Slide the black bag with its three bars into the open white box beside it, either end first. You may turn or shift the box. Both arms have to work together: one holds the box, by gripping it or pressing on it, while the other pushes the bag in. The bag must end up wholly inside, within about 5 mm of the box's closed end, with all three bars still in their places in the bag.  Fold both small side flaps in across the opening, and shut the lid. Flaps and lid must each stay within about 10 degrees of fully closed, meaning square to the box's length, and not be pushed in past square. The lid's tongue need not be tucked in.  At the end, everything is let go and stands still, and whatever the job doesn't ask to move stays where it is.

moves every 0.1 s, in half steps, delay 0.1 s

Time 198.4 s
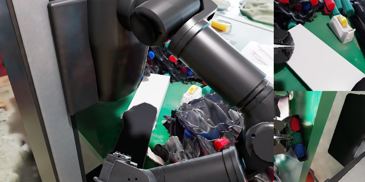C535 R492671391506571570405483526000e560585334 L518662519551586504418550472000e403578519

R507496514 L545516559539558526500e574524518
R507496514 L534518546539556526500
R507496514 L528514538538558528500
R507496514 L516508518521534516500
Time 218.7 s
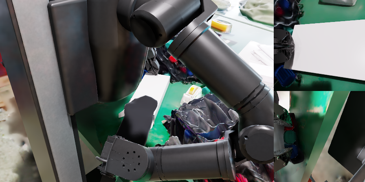C535 R491675405506574567404485526050e561591341 L525668530536593512409531527000e419582523

R515480549512504501500 L494510492
R515480549513504499500 L494510492
R516480551513504499500 L494510492
R516480553513504499500 L494510492
R517480554512504501500 L494510492
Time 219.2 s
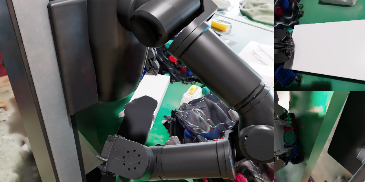C535 R490675405506574567404485525050e561591341 L525668530536593512409531527000e419582523

R517478556512504501500 L494510492
R519478556513504499500 L494510492
R520478559515504500500 L494510492
R520478559515504500500 L494510492
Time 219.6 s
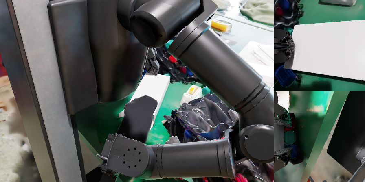C535 R490676406505575566404485525050e561591342 L525668530536593512409531527000e419582523

R522478559515506500500 L494510492
R524478562515506498500 L494510492
R524478562515506498500 L494510492
R523478564515506498500 L494510492
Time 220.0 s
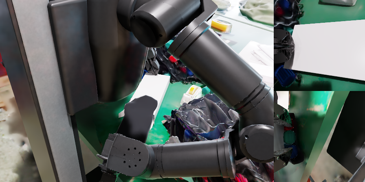C535 R490676406505575566404484525051e561591342 L525668530536593512409531527000e419582523

R523478564515506498500 L494510492
R524478562515506500500 L494510492
R524478562515504500500 L494510492
R526476562515504498500 L494510492
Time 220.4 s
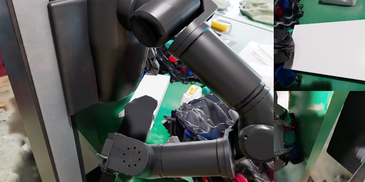C535 R490676406505575566405484525051e561591342 L525668530536593512409531527000e419582523

R526476560515506498500 L494510492
R526476560515506498500 L494510492
R526476560515506498500 L494510492
R524476560515506498500 L494510492
R524478560515506498500 L494510492
R524478560515506498500 L494510492
R525478558515506498500 L494510492
R525478558515506498500 L494510492
R525478558515506498500 L494510492
R525478558515506498500 L494510492
R525478558515506498500 L494510492
R525478558515506498500 L494510492
R525478558515506498500 L494510492
R525478558515506498500 L494510492
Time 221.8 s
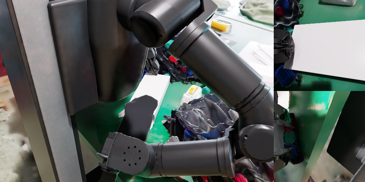C535 R490676407505575566404485525051e561591342 L525668530536593512409531527000e419582523

R525478558515506498500 L494510492
R525478556515506498500 L494510492
R523478555515506498500 L494510492
R523478555515504498500 L494510492
R523478555515506498500 L494510492
R523478555515506498500 L494510492
R523476555515506498500 L494510492
R523476555515506500500 L494510492
R523478555515506500500 L494510492
R524478553515506500500 L494510492
R524478553515506498500 L494510492
R524478553515504498500 L494510492
R520478550513504499500 L494510492
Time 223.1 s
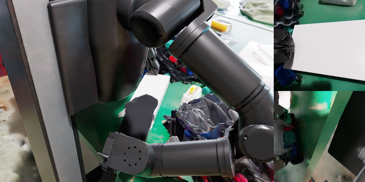C535 R491675408506574567405484525051e561591342 L525668530536593512409532527000e419582523

R518478550513504499500 L494510492
R519478548513504499500 L494510492
R519478548513504499500 L494510492
R519478548513504499500 L494510492
R519478548513504499500 L494510492
R517478548513504499500 L494510492
R517478548513504499500 L494510492
R517478548513504499500 L494510492
R517478548513504499500 L494510492
R500500500500500500500 L494510492
L494510492
R503498505 L494510492
R502498507 L494510492
R502498507 L494510492
R500498506 L494510492
R498498501508504500500 L494510492
R495500497517506498500 L494510492
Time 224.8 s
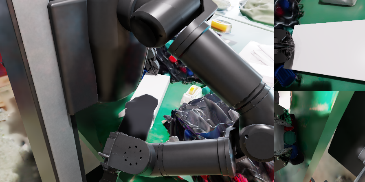C535 R491675408506573568405484526050e561592342 L525668530536593512409532527000e419582523

R494502500511504499500 L494510492
R495504505 L494510492
R498498510 L494510492
R497494512 L494510492
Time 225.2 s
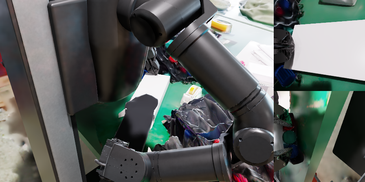C535 R490675408508570571405484527050e559593342 L525668530536593512409532527000e419582523

R496492516 L494510492
R497490520 L494510492
R497488522 L494510492
R496486526 L494510492
